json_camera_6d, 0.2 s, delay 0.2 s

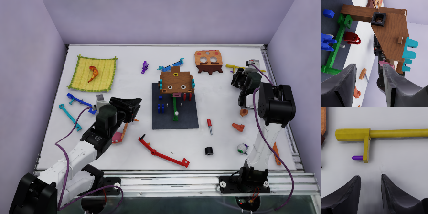R 399 -165 1161, 4 -71 70, 99 14 9, 23. L -96 -16 905, 33 -62 71, 17 -70 -69, 32. Camera 954, 1 -49 -87
{"right": {"position": [0.399, -0.165, 1.161], "rotation": [0.167, -0.689, -0.706, 0.985, 0.144, 0.093], "gripper": 0.023}, "left": {"position": [-0.096, -0.016, 0.905], "rotation": [-0.930, -0.346, 0.123, 0.169, -0.701, -0.693], "gripper": 0.032}}

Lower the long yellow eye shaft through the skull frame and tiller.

{"right": {"position": [0.396, -0.170, 1.158], "rotation": [0.174, -0.677, -0.715, 0.984, 0.147, 0.101], "gripper": 0.023}, "left": {"position": [-0.096, -0.016, 0.905], "rotation": [-0.930, -0.347, 0.122, 0.170, -0.700, -0.693], "gripper": 0.031}}
